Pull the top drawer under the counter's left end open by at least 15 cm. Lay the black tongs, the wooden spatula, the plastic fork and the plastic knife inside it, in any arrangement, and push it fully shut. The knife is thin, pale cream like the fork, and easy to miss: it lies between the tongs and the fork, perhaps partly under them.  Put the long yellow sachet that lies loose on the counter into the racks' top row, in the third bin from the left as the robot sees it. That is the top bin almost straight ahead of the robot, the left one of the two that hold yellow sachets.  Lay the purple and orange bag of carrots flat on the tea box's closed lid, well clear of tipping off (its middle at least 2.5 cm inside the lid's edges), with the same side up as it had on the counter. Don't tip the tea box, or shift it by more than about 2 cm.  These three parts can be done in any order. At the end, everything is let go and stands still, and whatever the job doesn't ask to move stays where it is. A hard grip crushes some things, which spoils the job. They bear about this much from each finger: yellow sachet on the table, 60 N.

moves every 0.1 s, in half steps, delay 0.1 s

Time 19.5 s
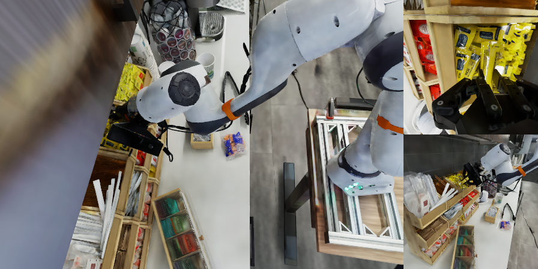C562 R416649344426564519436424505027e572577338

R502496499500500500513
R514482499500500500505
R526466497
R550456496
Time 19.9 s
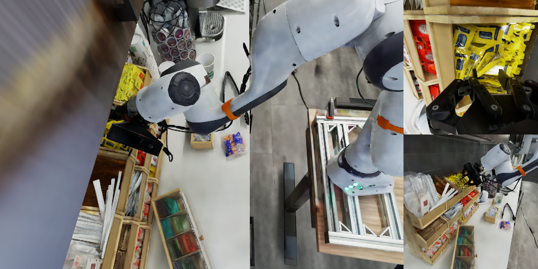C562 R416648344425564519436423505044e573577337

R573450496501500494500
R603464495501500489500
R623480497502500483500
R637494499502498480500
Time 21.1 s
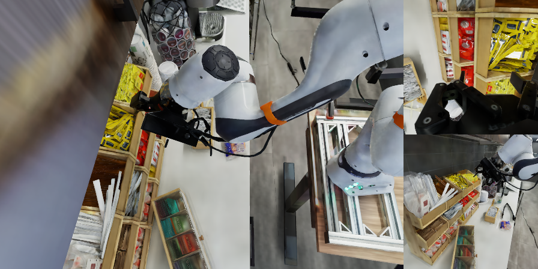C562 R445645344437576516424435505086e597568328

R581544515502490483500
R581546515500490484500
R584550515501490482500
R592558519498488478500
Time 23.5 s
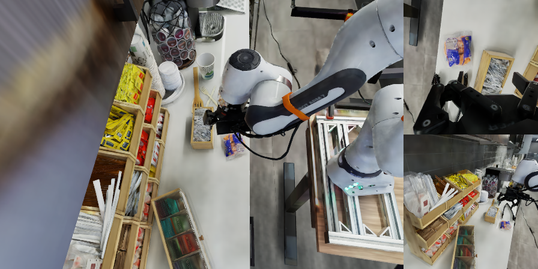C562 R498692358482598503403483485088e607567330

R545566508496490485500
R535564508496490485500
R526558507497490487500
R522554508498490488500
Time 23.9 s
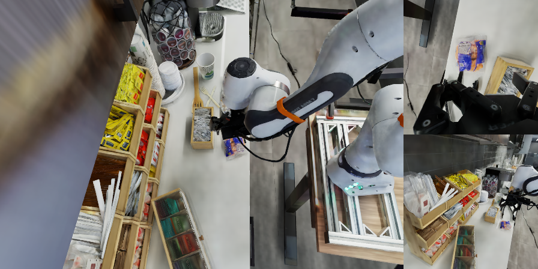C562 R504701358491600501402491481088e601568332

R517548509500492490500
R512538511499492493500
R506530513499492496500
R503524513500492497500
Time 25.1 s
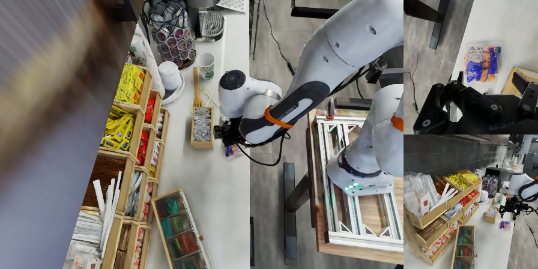C562 R507713358501600500403501477088e591570334

R500502513
R500502513
R499502511
R499502506
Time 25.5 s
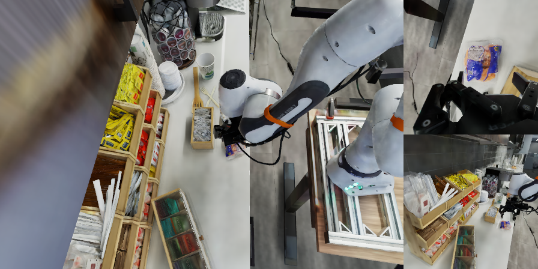C562 R507713359501600500403501476088e591570334

hold
R499502496
R501502494
R501502494
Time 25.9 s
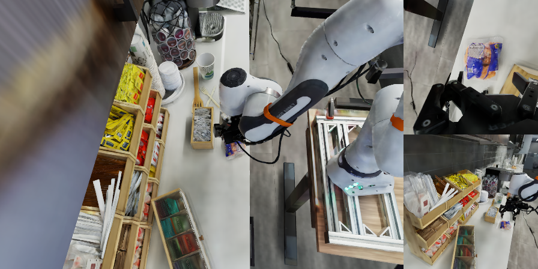C562 R507713360500600500403500475088e591570335

R501500494
R502500496
R502500496
R502500496
R502500496
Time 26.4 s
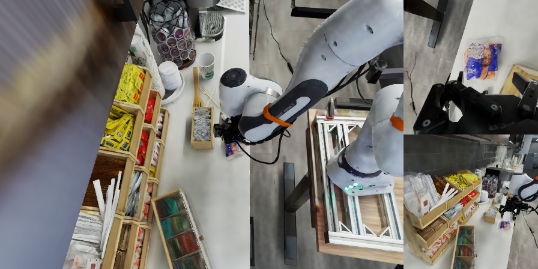C562 R507713360500600499403500475088e591570335

hold
hold
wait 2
R498516501
R497536502
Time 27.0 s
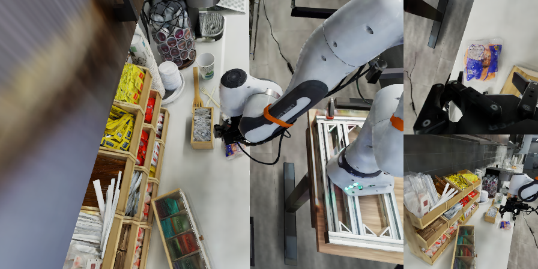C562 R507714359500600499403500475088e590570335

R497556502
R495570504
R497574502
R497570502
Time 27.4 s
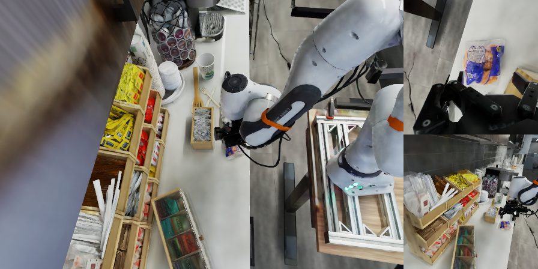C562 R507720359499600500403499475088e586571336

R495552504
R495542504
R492534503
R491530505
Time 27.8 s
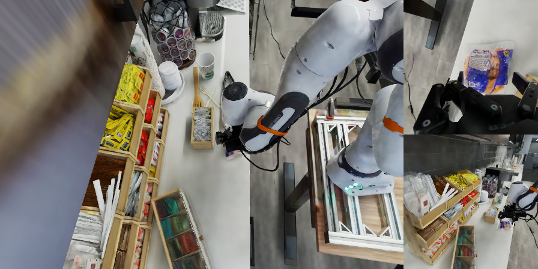C562 R508727359500600499403500476088e579574338

R491524505
R491522505
R491522505
R491522505
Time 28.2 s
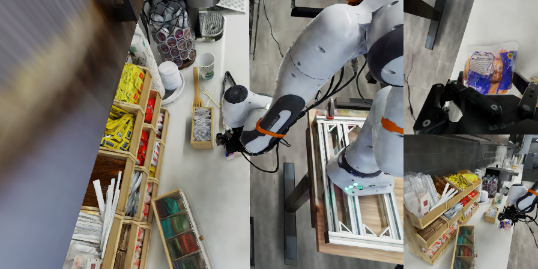C562 R508731359500600500403499476088e576575338

R492520503
R492520503
R492516503
R491512505
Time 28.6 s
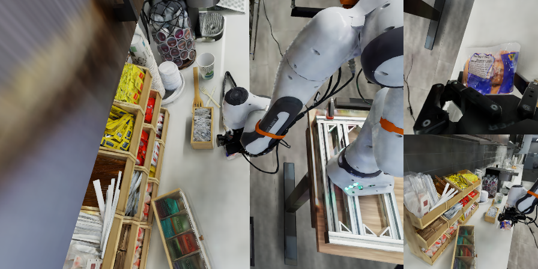C562 R508733359499600500403499476088e574576339

R491508505
R491506505
R491506505
R491506505
R491506505
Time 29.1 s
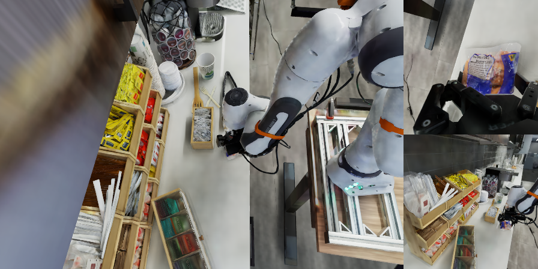C562 R508734359499600500403499476088e574577339

R494504502
R496502501
hold
hold
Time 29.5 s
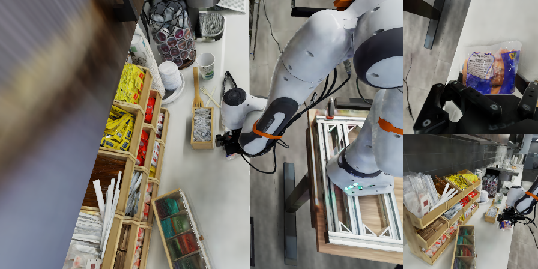C562 R507735360500600500403499475088e572577339

hold
R504498499
R504498499
R504498499
R504498499
R504498499
R504498499
R504498499
R504498499
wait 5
R500496500500500500460
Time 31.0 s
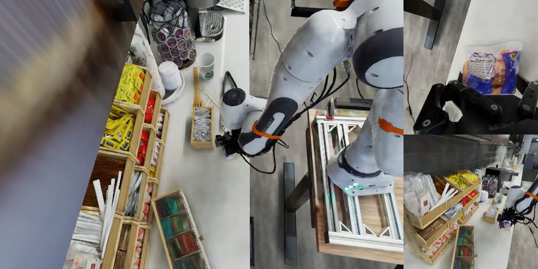C562 R507735359500600499403500475088e572578340

R500496500500500500460
R500496500500500500460
R502500499502500499460
R500500500500500500460
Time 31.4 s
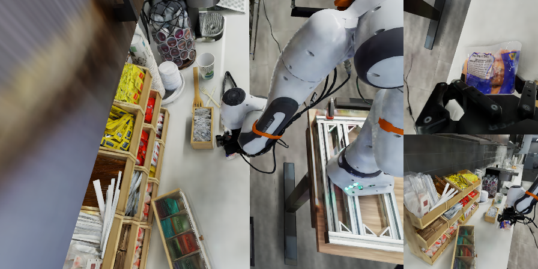C562 R507734359500600499403500475081e573577339

R500500500501500502460
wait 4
R498492501
R498486501
R498478501
R500470500
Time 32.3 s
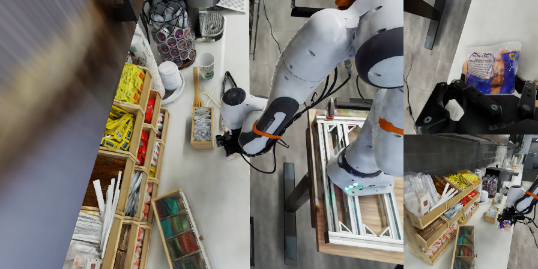C562 R507734359500600499403500475081e573577339

R502460499
R504450499
R504436499
R504424499
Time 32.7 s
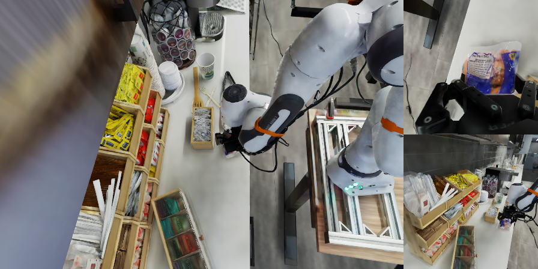C562 R507729359499600500403499475081e577575338

R507414499
R507412499
R510434500
R510460500
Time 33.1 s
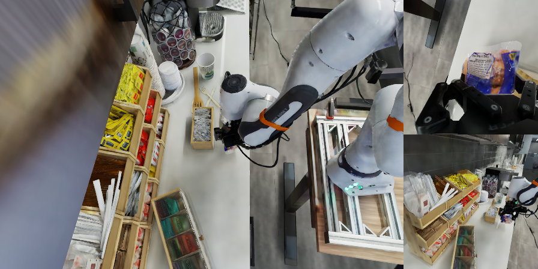C562 R506718359499600499403498475081e586571336

R510484500
R508498501
R504502502
hold
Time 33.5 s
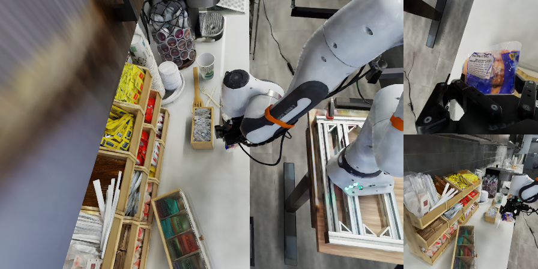C562 R507714359499600499403498475081e591570335

hold
R496498501
R496498501
R494498502
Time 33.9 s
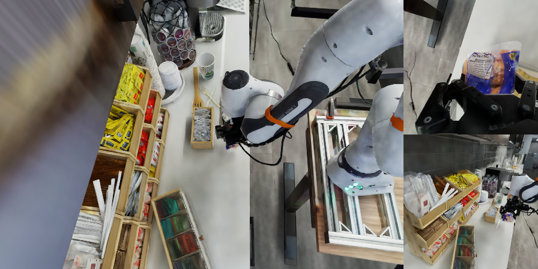C562 R508715359499600500403499475081e591570335

R494498502
R494498502
hold
hold
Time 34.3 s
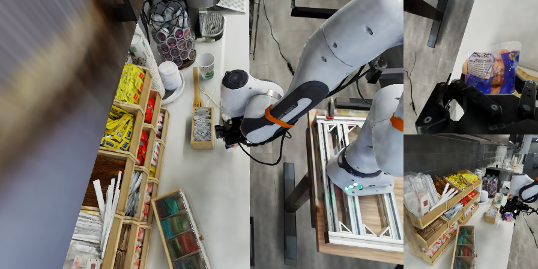C562 R507714359499600500403499475081e591570335

hold
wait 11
R492490486
R483480475500498500490
R465456446500496500490
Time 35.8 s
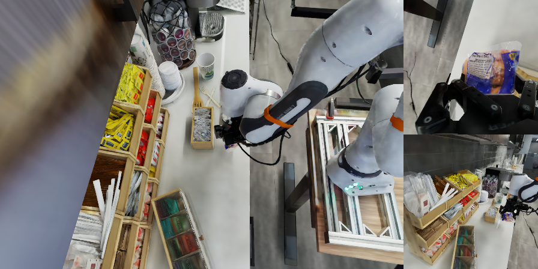C562 R507714359500600500403500475081e590570334

R451436422
R446430410500496500490
R449432410500496500490
R455440418
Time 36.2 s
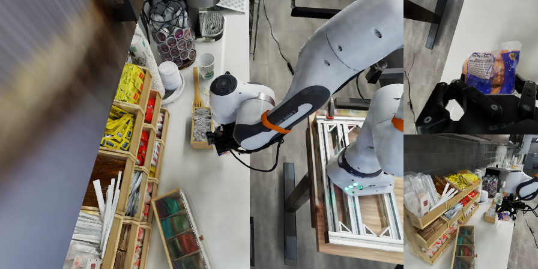C562 R499707349500600500404500473081e591570332

R456454422500496500490
R455462424
R453470422500496500490
R449480420
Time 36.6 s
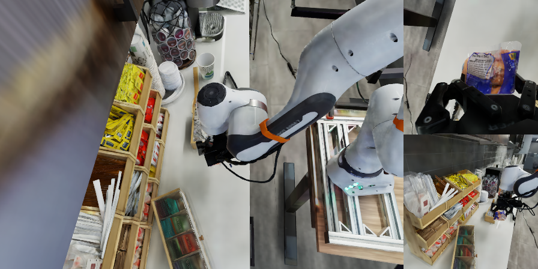C562 R492700337499600500404499471081e591569330

R447492420500496497490
R445498418
R443504418500496497490
R440506418
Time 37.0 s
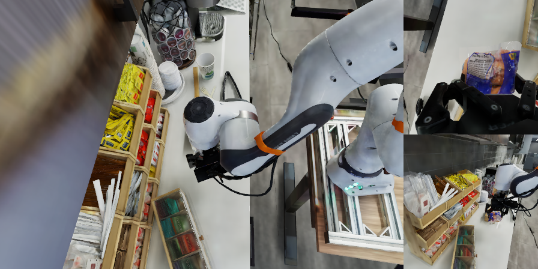C562 R485698325499600500405499469081e587570328

R440506418499496498490
R439506416
R440506415499496498490
R440506415
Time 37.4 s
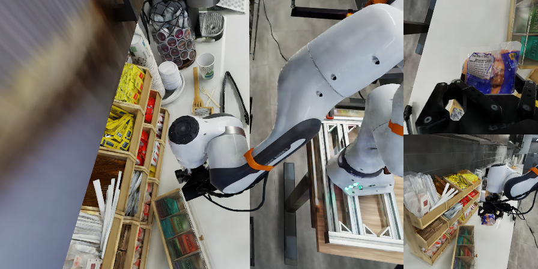C562 R476698312499600500406499467081e580573327

R440506415499496498490
R439506413
R437504414499496498490
R437504414
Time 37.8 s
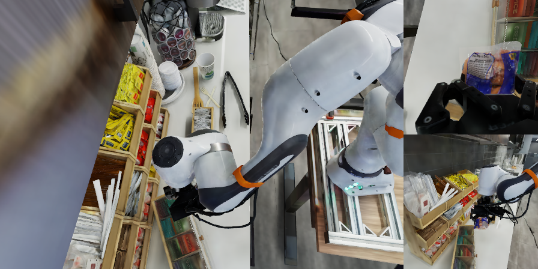C562 R468698300499600500406499465081e572577324

R441504419500496497490
R447506427
R454506439
R462504449
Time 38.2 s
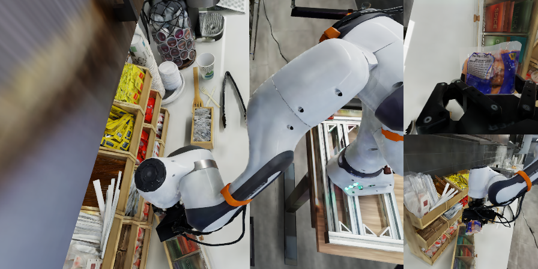C562 R461698289499600501407500464081e565581321

R469504458
R474502464497498500490
R480500468
R483500472
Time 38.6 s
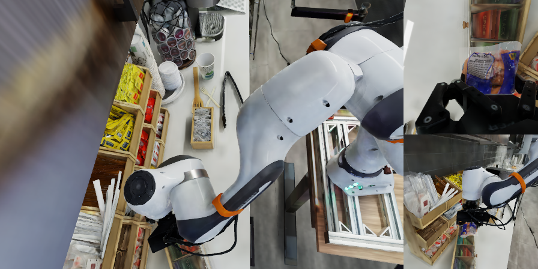C562 R457699284499600501407500463081e561585319

R486500473
R490500477
R490500477
R490500477
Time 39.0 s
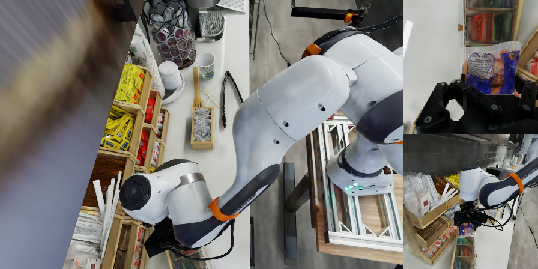C562 R455699281499600500407499463081e559586318

R491500479
R495500484
R497500487
R500500490
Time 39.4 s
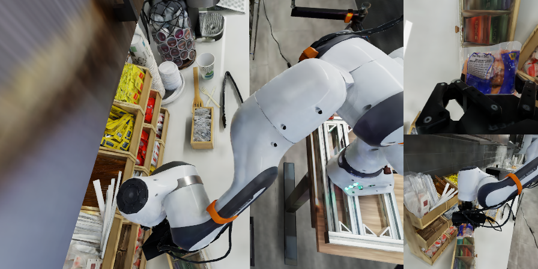C562 R453699280499600500407499463081e558587318

R500500490
R501500489
R501500492
R501500494
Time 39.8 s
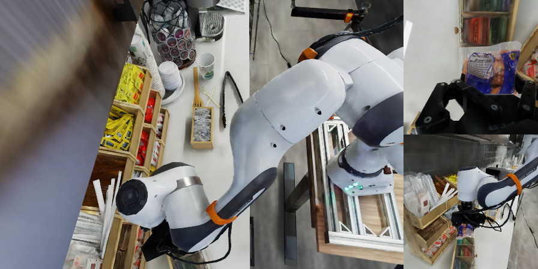C562 R453699279499600500407499463081e558587318

hold
hold
hold
hold
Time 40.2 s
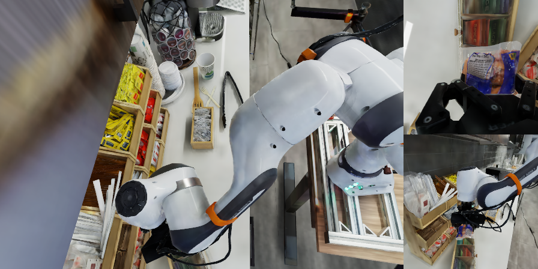C562 R453699278500600500407500463081e558587318

R498516501
R497534500
R496546498
R493552498
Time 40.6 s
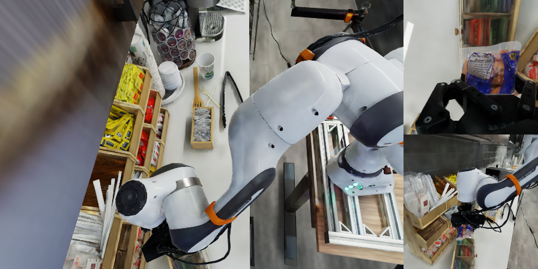C562 R454701279501600500407501463081e557588318

R490546497
R490538497
R489526499
R490518500
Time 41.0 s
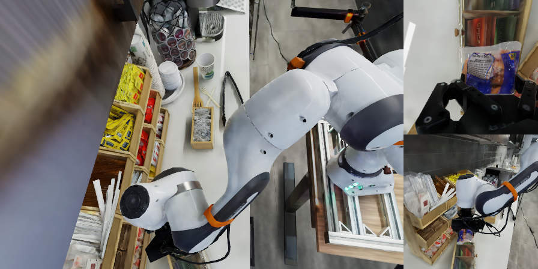C562 R454708279502600500407502463081e554591317

R492510499
R493506501
R493504501499498506514
R493504501499498506508
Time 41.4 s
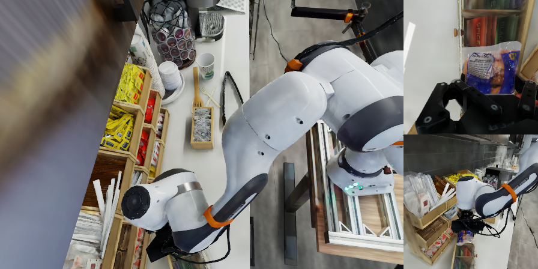C562 R454709279502600500407502463081e554591317

R493504501499498506508
R493504501
R498482501
R502462503
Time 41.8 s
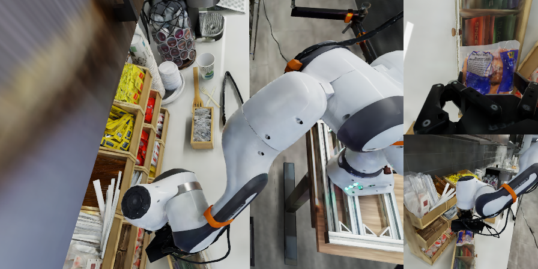C562 R453709278501600500407501462088e554591317

R507432505
R509402505
R537398499507494499500
R564406487513486500500
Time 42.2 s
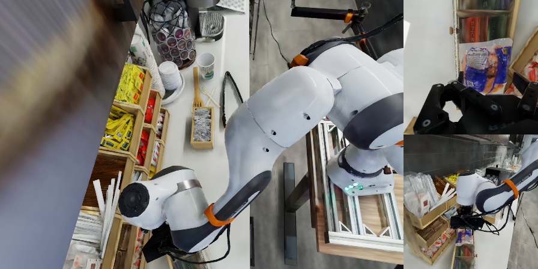C562 R452702278498600500407498463088e556589317

R593438475518478501500
R612468470525474503500
R619488472525474503500
R621496476527476504500
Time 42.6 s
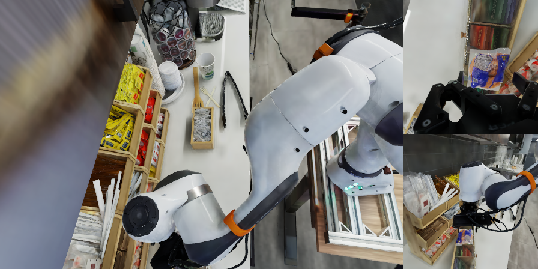C562 R460693274495600508412499453088e564583316

R619496480526476507500
R612494483525476509500
R610494481523476510500
R608494481523474510500
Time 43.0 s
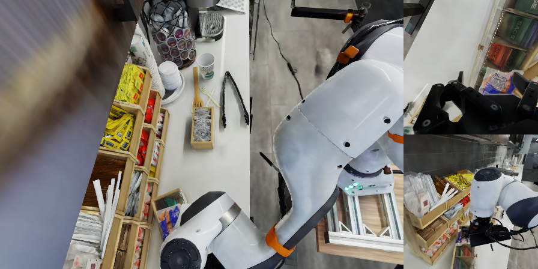C562 R474694268491598520419504442088e572579313

R602494480523476510500
R603500482524474511500
R603504482524474511500
R598506489525476509500
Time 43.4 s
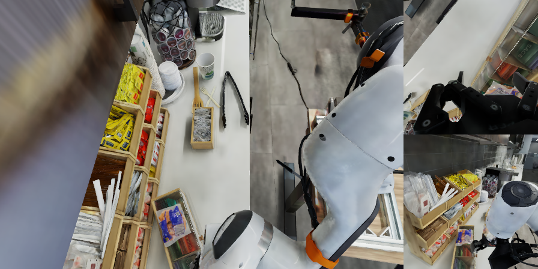C562 R487695262482594530427508432088e578576311

R598514491525476509460
R596518495527476509460
R588520499527478509460
R587528500527478509460
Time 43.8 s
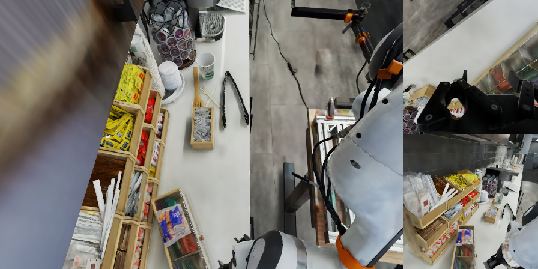C562 R500699258474589537437513424071e583574309

R582534501527476509460
R575540502526476510460
R574548500527476509460
R576554499529476510462
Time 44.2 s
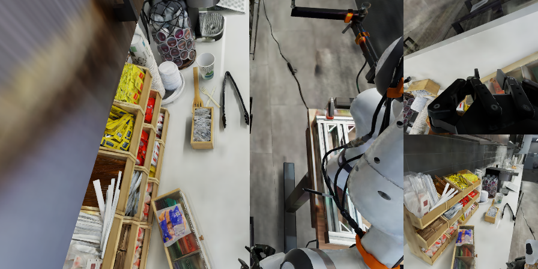C562 R511705255464583543447519418033e584575305

R572556497527478509472
R566564496529476510481
R559570497530474509490
R548564500527478509500
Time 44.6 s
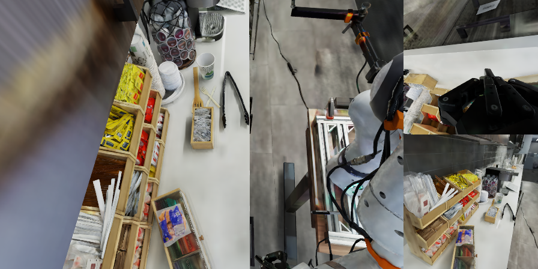C562 R522714253454575547457528414000e582578299

R531574504521486507500
R515580506514492504500
R502584506511498504500
R495566507508500504500
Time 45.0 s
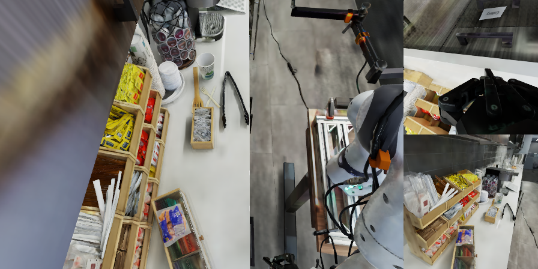C562 R528726253448570548464533413000e577584292

R488560504507502502500
R482552504505502503500
R482546504505500503500
R482542504
